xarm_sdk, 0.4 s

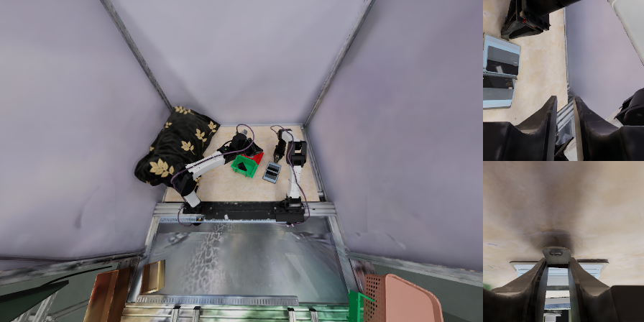R 372 -270 14, -22 8 -97, -39 -92 1, 20. L 308 -115 258, 50 -75 -44, -4 -52 85, 16. Camera -165 -26 972, 49 3 -87, 0 -100 -4
right.set_servo_cartesian([371.8, -269.6, 14.1, 179.5, 13.8, -23.2])
right.set_gripper_position(202)
left.set_servo_cartesian([307.8, -114.8, 258.2, 117.1, -17.1, 25.1])
left.set_gripper_position(159)

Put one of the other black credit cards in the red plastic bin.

right.set_servo_cartesian([366.9, -269.6, 11.8, 178.8, 14.7, -23.4])
right.set_gripper_position(156)
left.set_servo_cartesian([307.7, -114.8, 258.1, 117.2, -17.1, 25.1])
left.set_gripper_position(155)
